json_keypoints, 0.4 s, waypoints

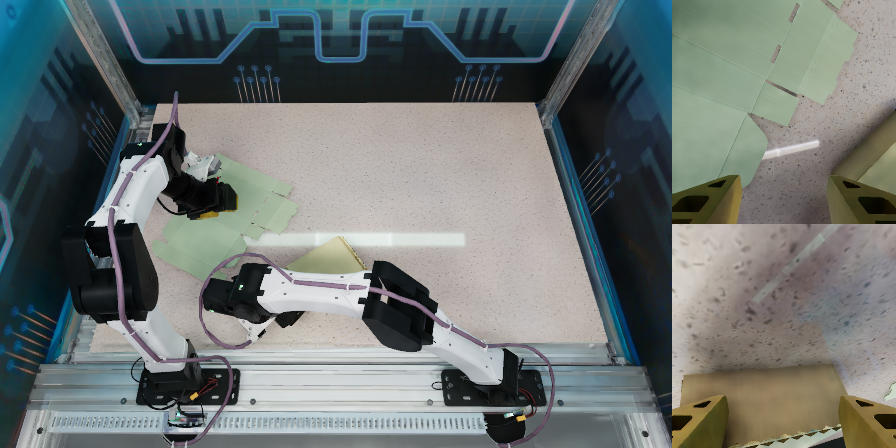R 187 112 40, 47 -18 -86, 65 73 20, 56. L 346 255 123, 16 -42 -90, 0 -91 42, 44. Camera -167 7 946, 50 0 -86, 0 -100 0
{"right": {"points": [130.0, 133.8, 143.8, 161.9, 84.6, 32.5, 211.1, 139.7, 47.9]}, "left": {"points": [327.2, 304.9, 230.5, 346.1, 225.8, 136.6, 345.9, 284.0, 109.5]}}

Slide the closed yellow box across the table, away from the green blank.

{"right": {"points": [128.0, 128.3, 141.1, 158.8, 72.1, 32.8, 208.3, 128.4, 44.2]}, "left": {"points": [327.5, 305.1, 230.6, 346.6, 226.3, 136.5, 346.5, 285.1, 109.5]}}
